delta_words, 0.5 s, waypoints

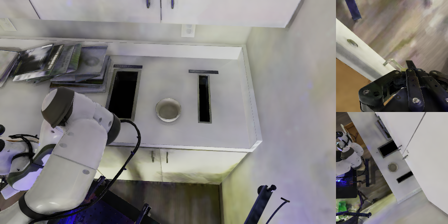R -668 1047 219, -19 97 -17, -71 -26 -65, 0. Camera 1008, 0 86 50, 100 0 0

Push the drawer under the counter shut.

R right 6 down 25 away 52 tipaway 10 cw 17 tipright 3 open 1
